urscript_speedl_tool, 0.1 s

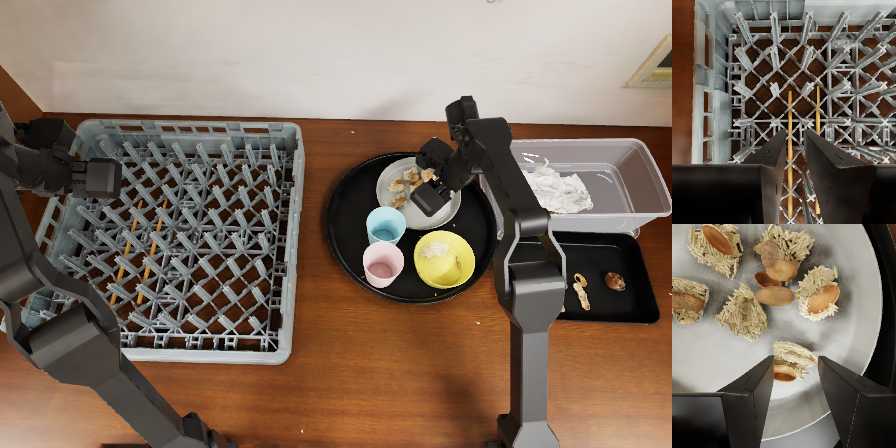R 227 777 461, -7 99 15, 75 -5 66, 33. L -438 605 376, 0 92 38, 100 1 -3, 13. Camera 805, -1 90 44, 100 1 0

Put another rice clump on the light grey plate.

speedl(in_tool([0.003, -0.004, -0.074, -0.04, 0.11, -0.01]), a=5) # right
rq_move(238) # right
speedl(in_tool([0.000, 0.000, 0.000, 0.00, 0.00, 0.00]), a=5) # left
rq_move(215) # left
